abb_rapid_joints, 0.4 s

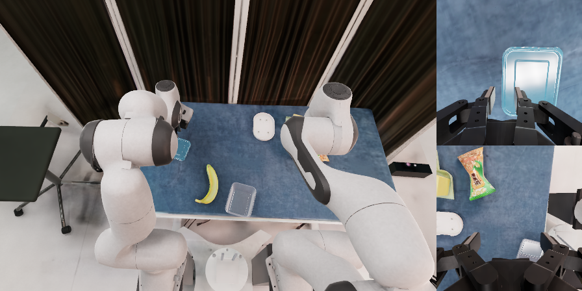R joints -1 -40 0 -153 -1 113 45, 336 -258 318, 1 -1 -100, -100 1 -1, 85. L joints -2 23 0 -126 -1 149 61, 557 231 70, 0 -1 -100, -95 30 0, 28. Camera -108 41 1160, 48 0 -88, 1 -100 1
T_ROB_R: MoveAbsJ [-1.0,-40.4,0.3,-152.9,-0.7,113.2,45.1], vmax, fine, tool0;
T_ROB_R: g_MoveTo 84.9;
T_ROB_L: MoveAbsJ [-2.3,22.8,0.4,-125.8,-0.6,148.5,61.0], vmax, fine, tool0;
T_ROB_L: g_MoveTo 28.1;

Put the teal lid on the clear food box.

T_ROB_L: MoveAbsJ [-2.4,23.3,0.5,-125.6,-0.5,148.9,61.3], vmax, fine, tool0;
T_ROB_L: g_MoveTo 28.3;
